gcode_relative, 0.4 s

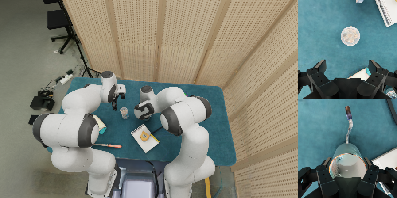R 441 7 64, 0 0 -100, -98 -20 0, 62. L 431 229 187, 0 0 -100, -97 -24 0, 85. Camera -178 -43 1234, 54 3 -84, 9 -100 2

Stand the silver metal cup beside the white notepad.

T1 G91 G1 X0.5 Y-0.3 Z0.6 A0.0 B0.0 C0.0 S21.8
T2 G91 G1 X-0.3 Y0.0 Z0.0 A0.0 B0.0 C0.0 S85.0
